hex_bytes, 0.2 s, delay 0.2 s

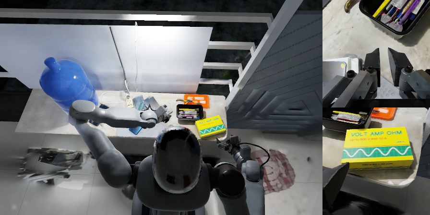R 380 1125 371, -19 59 78, 98 3 21, 98. L 47 1174 545, 45 78 44, 59 11 -80, 14. Camera 1272, -1 89 46, 100 1 0

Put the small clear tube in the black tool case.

8008008008008008000005E96AC72298575C689D9D
